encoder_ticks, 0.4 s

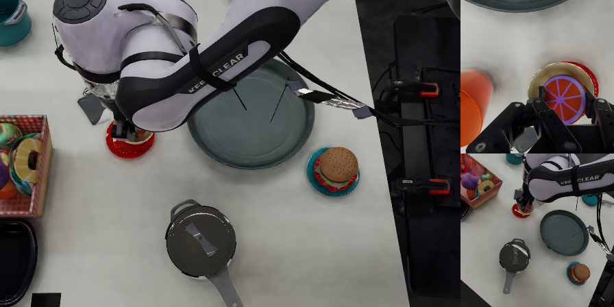R joints -1 50 3 -82 -3 133 4, 722 24 47, 0 0 -100, 0 100 0, 45. Camera 516 377 831, 3 -36 -93, -100 -7 0
2039,2619,2086,1110,2008,3562,2094,45

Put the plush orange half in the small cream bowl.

2038,2619,2086,1110,2008,3560,2091,12
